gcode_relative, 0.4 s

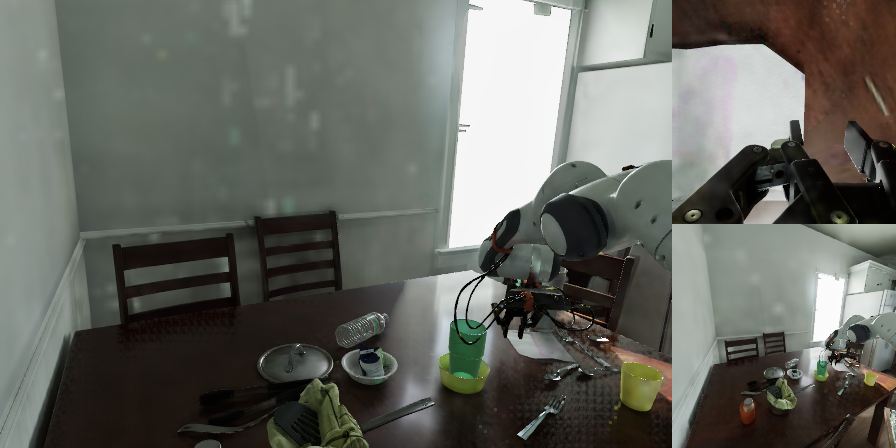R 629 458 46, 14 9 -99, -55 84 0, 38. Camera -558 170 592, 77 60 -22, 62 -78 3

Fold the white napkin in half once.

G91 G1 X13.5 Y2.4 Z-12.5 A0.3 B-0.3 C-0.5 S38.1
